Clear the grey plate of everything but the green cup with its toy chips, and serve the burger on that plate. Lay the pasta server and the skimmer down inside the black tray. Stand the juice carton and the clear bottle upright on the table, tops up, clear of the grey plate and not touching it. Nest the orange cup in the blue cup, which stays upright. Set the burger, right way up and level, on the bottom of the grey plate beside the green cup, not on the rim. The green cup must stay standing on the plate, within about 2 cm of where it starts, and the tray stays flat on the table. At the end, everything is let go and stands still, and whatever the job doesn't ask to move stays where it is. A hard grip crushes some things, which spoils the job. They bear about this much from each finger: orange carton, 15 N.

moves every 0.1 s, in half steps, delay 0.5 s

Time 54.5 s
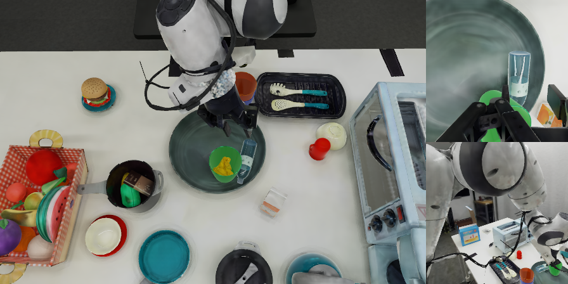C563 R517665335533594488590466475047e498532434

R532598483
R534600479
R528582473
R520564469495504503500
R513544469495504503500
R508532473495502503500
R505520475496502505500
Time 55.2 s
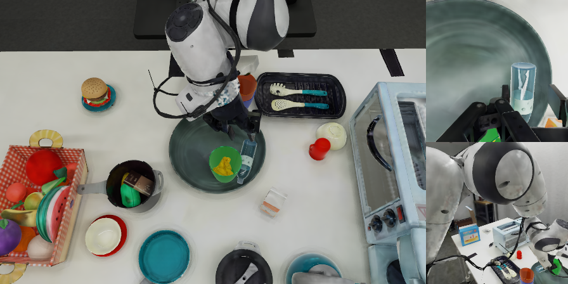C563 R522677337533594490590465474047e498536429

R501514477496502505500
R500510478496502505500
R499508481496502505500
R497508482496502505500
R499508484496502505500
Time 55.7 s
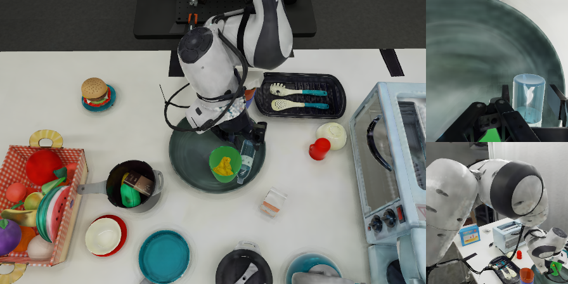C563 R525685336534593489589464473047e497542424

R498508487498502504460
R499508491498502504460
R498504494499502503460
R499502498501502502466
R498502501500502500467
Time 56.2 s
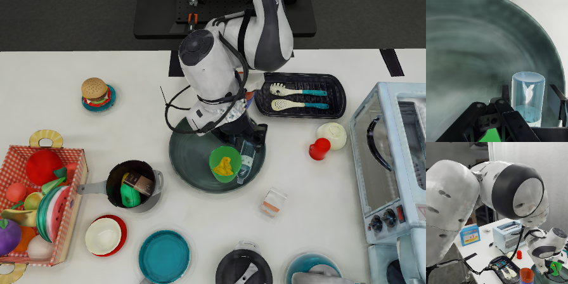C563 R525685334533594488590465473047e498543424

R498502501500502500467
R498502501500500500467
hold
hold
R501492504
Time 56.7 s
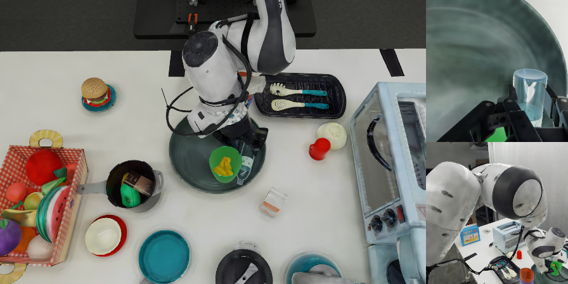C563 R525686333532594487590466473033e499544423

R502480506
R510462515
R516444523
R523422530
R527404539
R529380553503502501490
R528360565506504501490
R515360575512512504490
R502366579515520507490
R473390580521534512490
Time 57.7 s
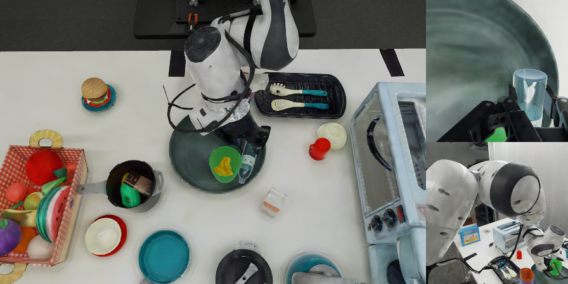C563 R527681333532594486590466473033e500540426

R447414578524544517490
R418444574529558524490
R400466570531570527490
R400494562528570527490
R407514555524566527490
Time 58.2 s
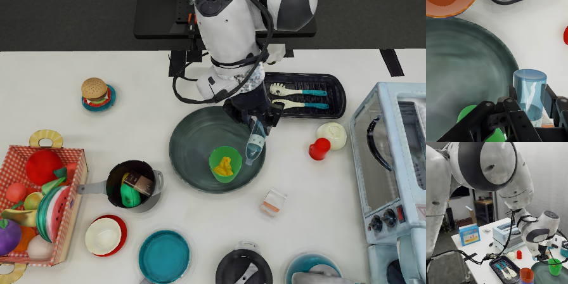C563 R530661338528595486587468463033e505528437

R425546550519554523490
R440570544515546519490
R462598533512532514490
R473616521507522510490
R485612513505512507490
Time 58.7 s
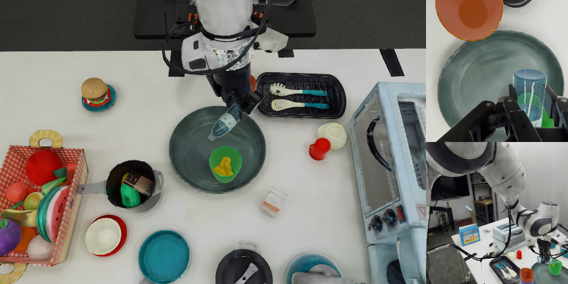C563 R512657345509599493567489427033e509523443

R491602508503506505490
R494574502
R496552498
R497532495
R498520497
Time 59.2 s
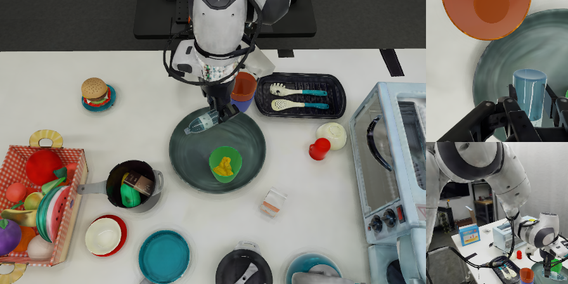C563 R504673351499600498550499414033e510527437

R496508498
R497502499
hold
R497496502
R497496502
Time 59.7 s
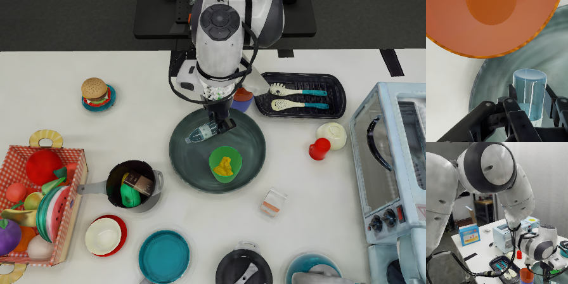C563 R504685351499600499549500413033e510534430

R498496504
R499496503
R499498503
R501498504
R499498503
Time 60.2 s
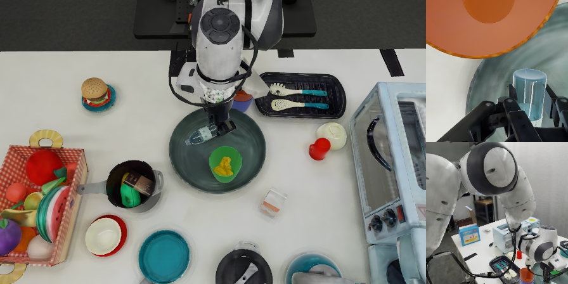C563 R504686351498600499549500413033e510535429

R501498504
R501498504
R501498504
R501496504502500499520
R501496504502500499520
R499496503502500499520
R501496502502500499512
R497494499503500493500
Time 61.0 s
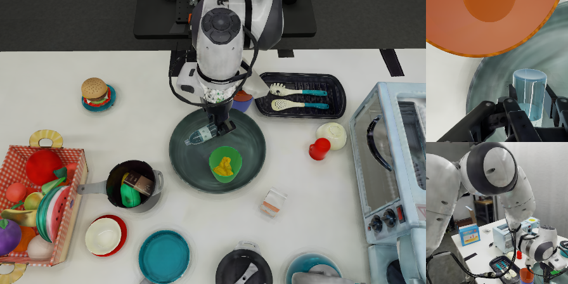C563 R504686351498600499550500413033e510535429

R496492498506500488500
R491494494513500474500
R488494489519500460500
R484498480522498451500
R481506472523498445500
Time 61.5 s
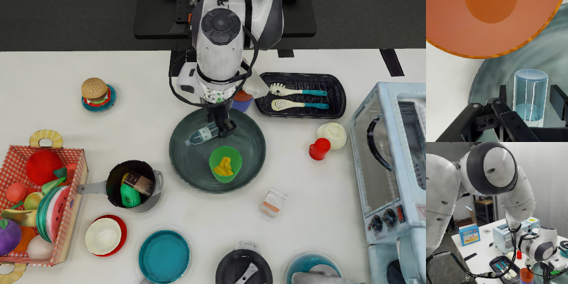C563 R504686351498600500549501413053e508535429

R484516467522498441500
R491524462524500440500
R497528461520500445500
R500530458515500451500
R507530461509500460500
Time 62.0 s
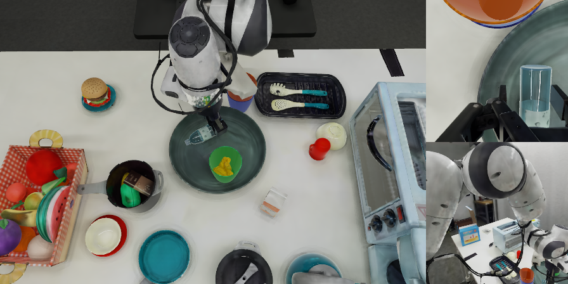C563 R500682352516598514549504413053e500537428

R511526463504502468500
R513522466500502476500
R514516471497502482500
R512510475495502486500
R512508479494502487500
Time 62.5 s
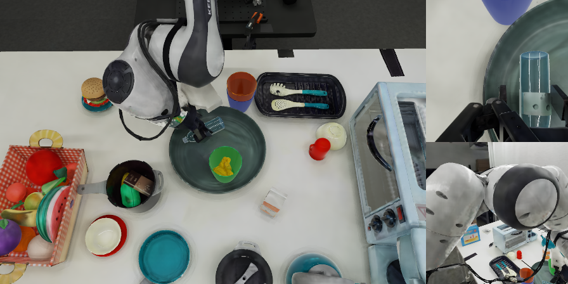C563 R496684351541586529550505413053e488548423

R511506480494502487460
R510508483495502489460
R505510487496502491460
R502508492497500495461
R501508494498500497467
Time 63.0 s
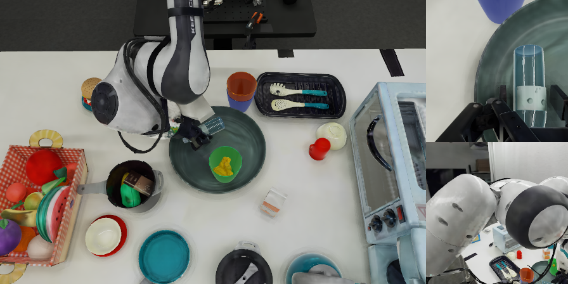C563 R496685349546583531550505413053e485554420

R503508498497500499468
R502508499498500501468
R503508501
R503508501
R503508501
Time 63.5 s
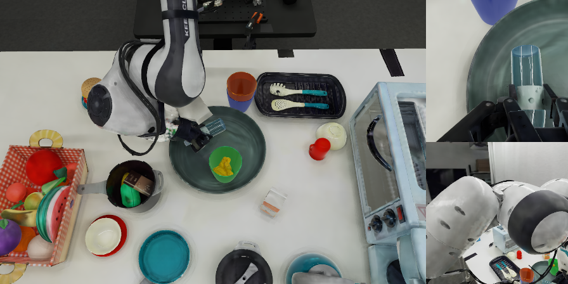C563 R497685347550582529549500413033e484556420

R502506499
R500506500
R500506500
R500506500
R500506500
R500506500
R500506500
R500494500
R500480500
R500446500
R498410501
R491384504503504508490
R482362513507506514490
R465366530517514535490
R448378544524520552490
R427408556530528574490
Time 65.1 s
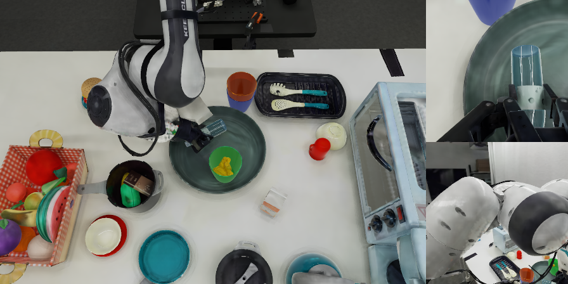C563 R498683345550582528550499413033e485553421

R414430562531536590490
R405448563527542598490
R399458558520544603490
R394464554513546606490
R393466553507546605490
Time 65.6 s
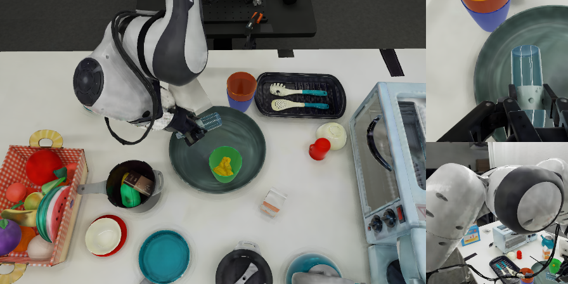C563 R490668346533590530538516409033e491545425

R391464549498544606490
R391462547494542607490
R392468544485540605490
R394476540483536605490
R404498533480530594490
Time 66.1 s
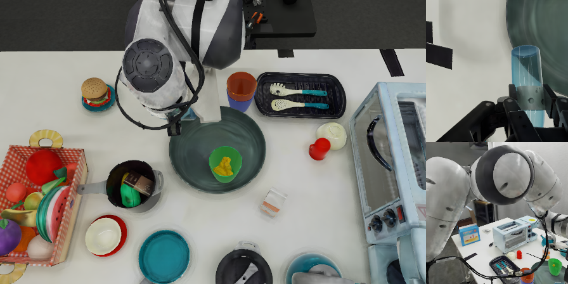C563 R475666352489591539500539408033e503539426

R412514527481524584490
R430532519483516563490
R445542509486512546490
R460534501491506528490
R468522493494504519490
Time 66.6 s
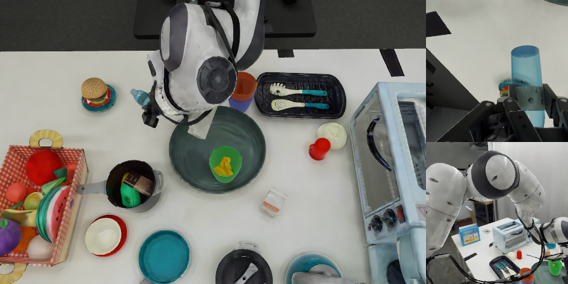C563 R458666360445572542459521411033e515542423

R474504487495502513490
R478492486494502512490
R482492488494502509490
R484492491496502508490
R484492491496502508490
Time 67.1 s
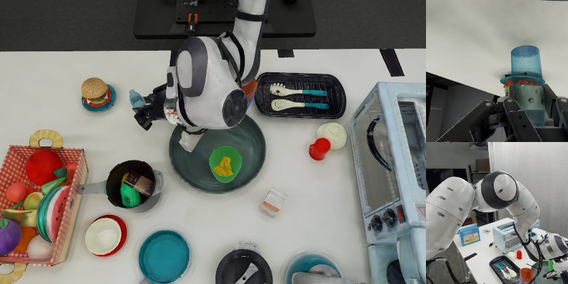C563 R452678364432559543450505414033e521552417

R484492491496502508490
R485492493496502508490
R485492493496502508490
R485492493496502508490
R485492493496502508490
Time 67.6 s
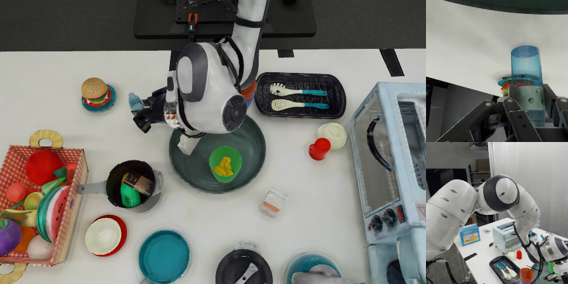C563 R451678363431558542450503414033e521554416

R487492495497500507490
R489492498
R493492500
R496492501
R498492501
R500492500
R500492500
R500492500
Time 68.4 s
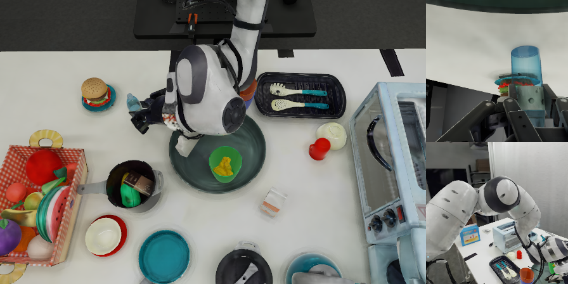C563 R449678362429557542449500414033e521555416

R502492499
R503492501
R503494501
R502494503
R502494503
R502496503
R502496503
R501496504
R501498504
R502498506
R500498507
R502500506
R501500504
hold
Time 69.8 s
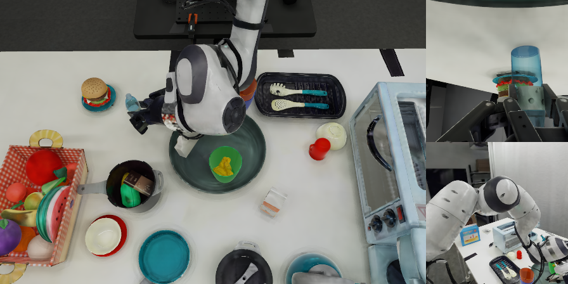C563 R449677361429557541450499414033e522555416

hold
hold
hold
R502500499502500499530
R502498499502500499530
R502498499500500500530
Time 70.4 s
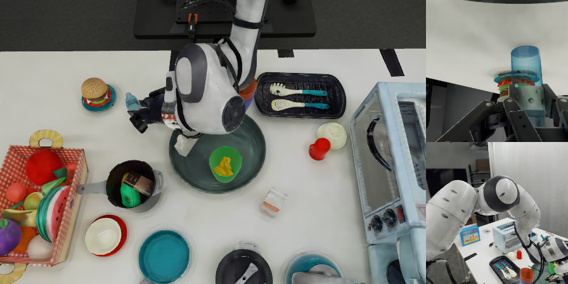C563 R449677362429557541449500414033e521554416

R500500500500500500521
R509494496500502500512
R516488491
R526478485
R534472479501500497500
R524470486500496486526
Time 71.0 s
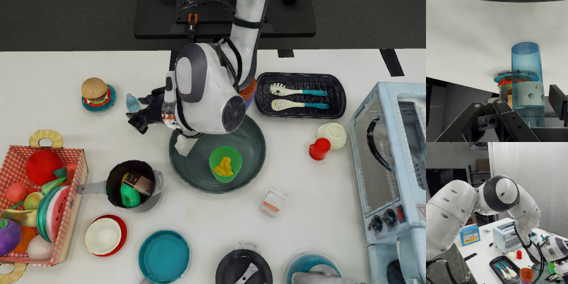C563 R449677362429557541450500414060e522554416

R510472493500492476526
R480474514500486458523
R457480530499480442513
R435484547496472427500
R425484557493468420500
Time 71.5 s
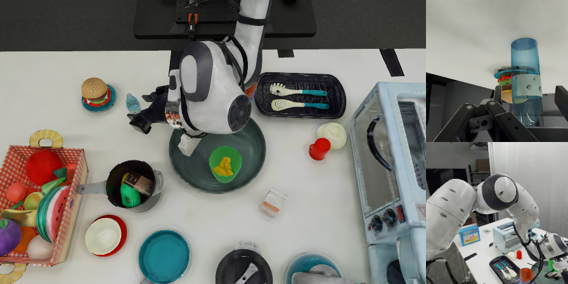C563 R452673360429557541451501413065e521551418

R424482563487462419500
R427480560484458421500
R432480557480456426500
R434480553478454430500
R440482544475456439500
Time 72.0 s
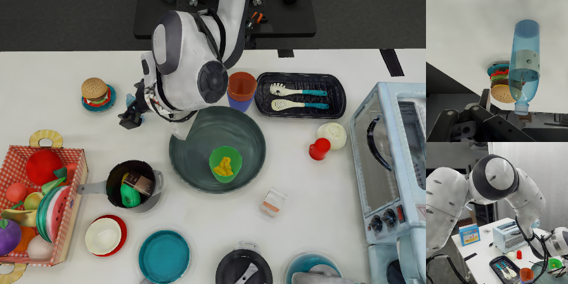C563 R443668364443575533467517407088e511540426

R442484536474458445500
R449488525475466457500
R457490518476472466500
R470496506481480477500
R479500498484488484500
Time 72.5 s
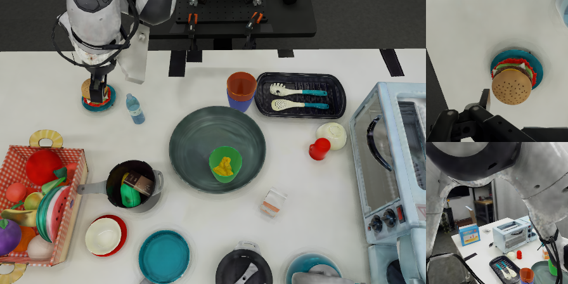C563 R426664377481597514507516401088e491527442

R489502491489494491500
R494502487492500496500
R493502486493502497500
R494502487496504498500
R490502490496506498500
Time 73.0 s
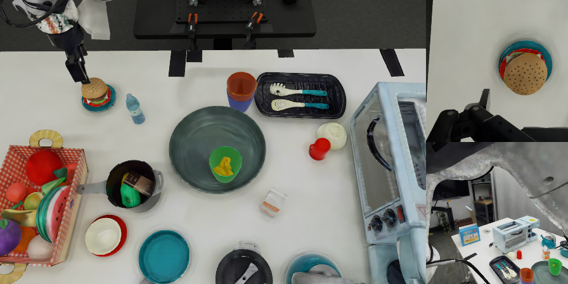C563 R419662382498600503525504403088e483525450

R489502491496506498500
R489502491496506498500
R490504492
R494506495
R497508495
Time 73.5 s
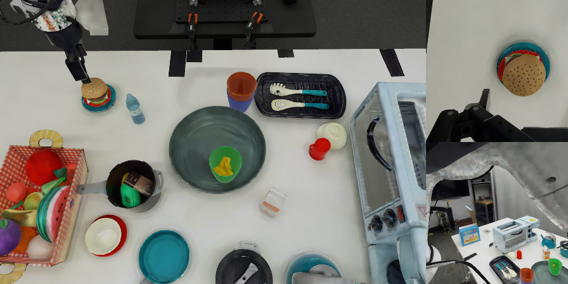C563 R420662381499600502527502404088e482525451

R499508496
R498508497
R499504498
hold
hold
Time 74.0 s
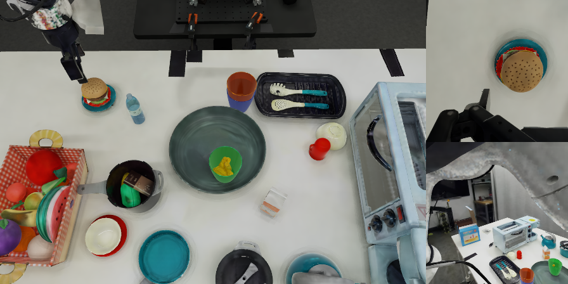C563 R418661381500600500525500403088e481525451

hold
hold
R501512502
R501524502
R501558502
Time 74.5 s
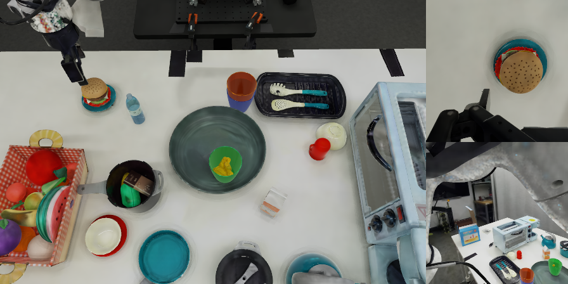C563 R418663380501600500525500403088e480526449

R501590502
R501602502
R502602499
R501580497
R497560492
R496540491
R496526491
R497514492
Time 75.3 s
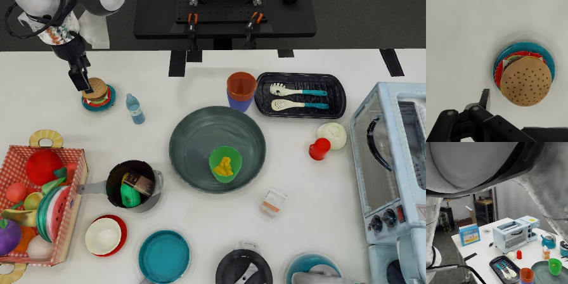C563 R419676381501600501525501403088e477531445

R498508494
R499502496
R499500496
R499500496
R499500496
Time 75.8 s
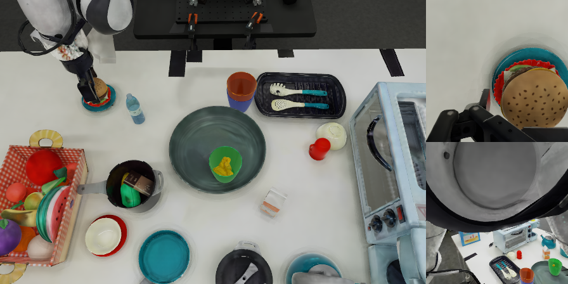C563 R419684381501600501525501403088e474536441

R501502497498498501460
R502502499498498501460
R502502499500500500460
R503502501500500500460
R504502502500500500460
R504502502500500500460
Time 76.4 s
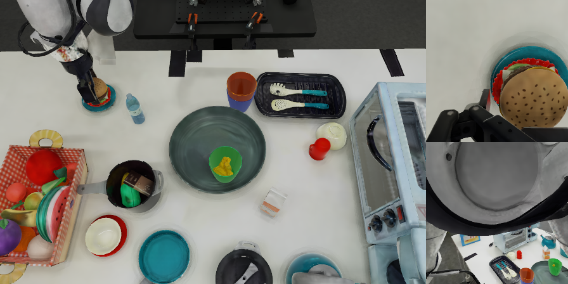C563 R418685380500600500525500403080e473537441

R504502502500500500460
R504502502500500500460
R504502502
R504502502
R504502502
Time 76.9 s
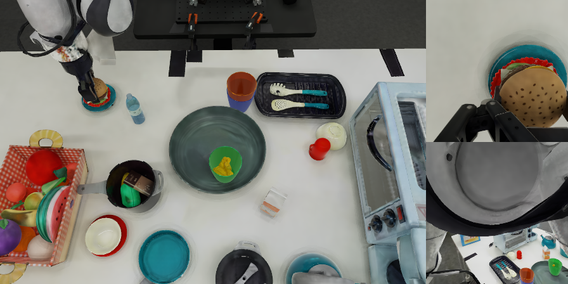C563 R418685380500600500525500403062e473537441

R504502502
R504502502
R504502502
R504502502
R504502502
R504502502
R504490502
R504478502
R504440502
R505404504
R508354504
R515316507503498498490
R534312503504492499490
R550322502504486499490
R581358495504474499490
R603390487506466501490
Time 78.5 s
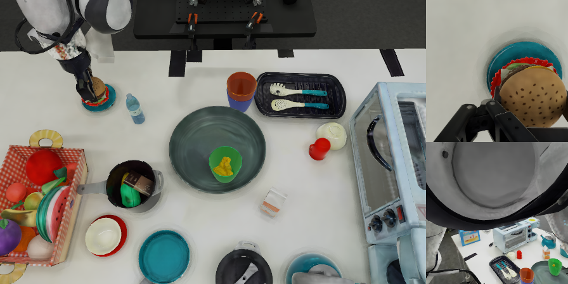C563 R417679378499600499525499403062e476533444

R628428474506456501490
R642452467507450503490
R649468462507446503490
R646476462508444504490
R642476460506442505490
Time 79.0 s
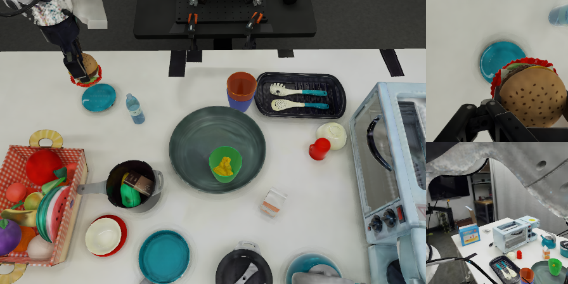C563 R426651373501600497535497406062e487522452

R637476459505442507490
R636476457505442507490
R632476455505444507490
R628484453505444507490
R622492447503446508490
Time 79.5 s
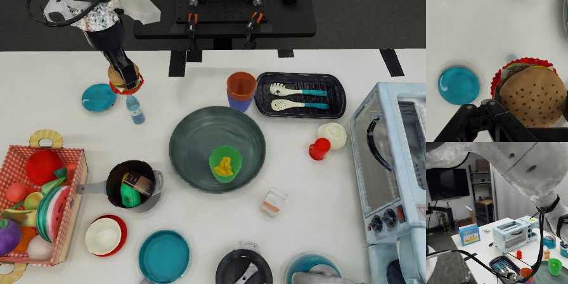C563 R457648361503600498564497423062e496519454

R603520448505450507490
R587546449505456507490
R557582456503466505490
R536606458502474506490
R514620464500482507490
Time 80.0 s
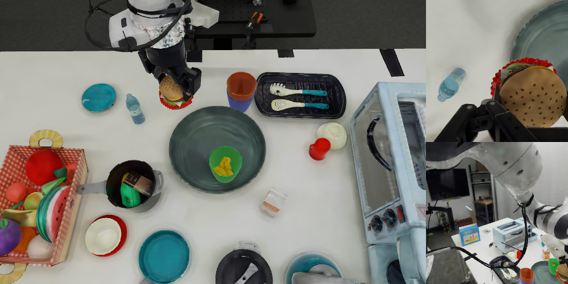C563 R487648351503600498587496451062e501519450

R503624469499488506490
R491606472499494506490
R483588475500498507490
R480560475498498508490
R480542475498500508490
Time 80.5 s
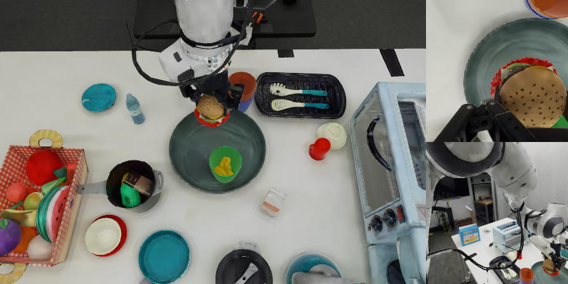C563 R504665346503600500596497471062e502526440

R481524477498500508490
R482516478498500508490
R481504479498500508490
R482498481498502508490
R482494481498502508490
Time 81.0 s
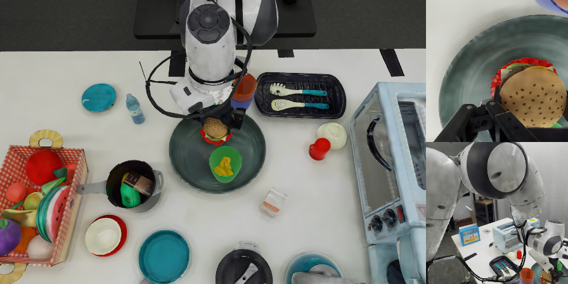C563 R504681346504600501596496474062e500534430

R482492481498502508490
R483492483498502508490
R481492484498502508490
R486494488499502506490
R493496493
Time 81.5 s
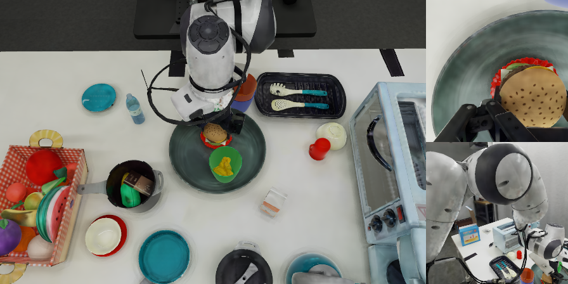C563 R504684345504600501596496474062e500537428

R496498498
hold
hold
R499500503
R501498504
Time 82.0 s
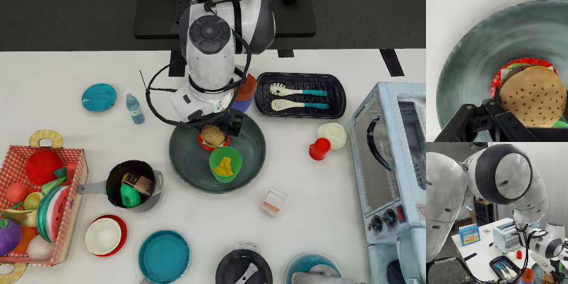C563 R502683343501600499596499473062e500537428

hold
hold
hold
hold
hold
R500498500500500500526
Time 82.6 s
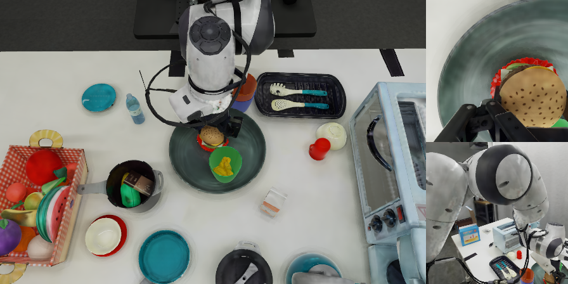C563 R502683343501600500596499473062e500537428

R500498500500500500526
R500498500500500500526
R501498502500500500518
R501484502500500500509
R501470502
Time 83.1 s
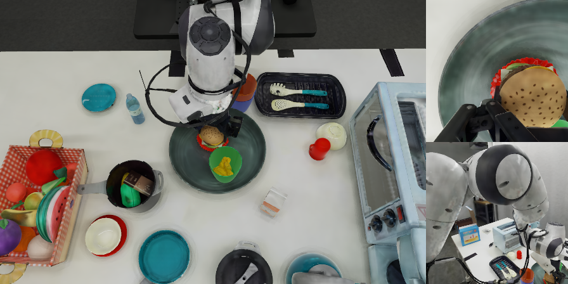C563 R502683343501600500596499473062e500537428

R499432503
R501398504
R503362505
R504340509
R505348514
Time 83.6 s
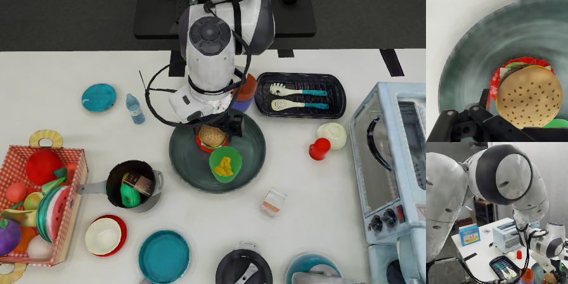C563 R502682342500600500596500473088e501535430

R503366518
R502408520499498496500
R502440520500496493500
R504474519500496493500
R504492517500496493500
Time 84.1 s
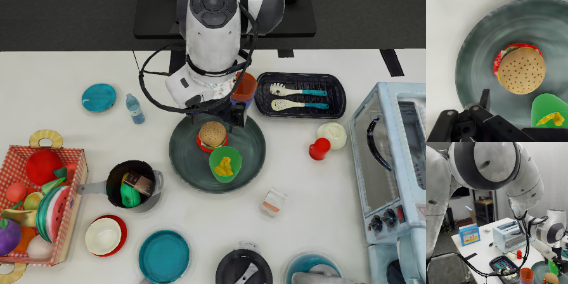C563 R501661340498600500596502472088e503528437

R504502517500496493500
R505502514500496493500
R504500512500496493500
R504500512500496493500
R502498510
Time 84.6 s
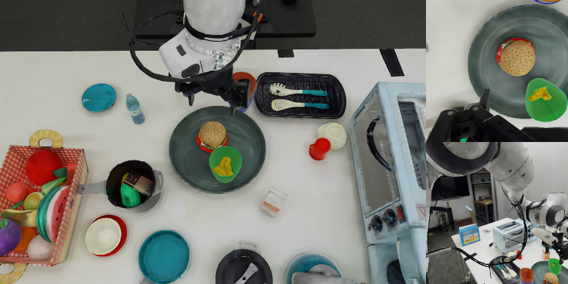C563 R501647341497600500596502472088e505522444

R500498507
R502496503
hold
hold
hold
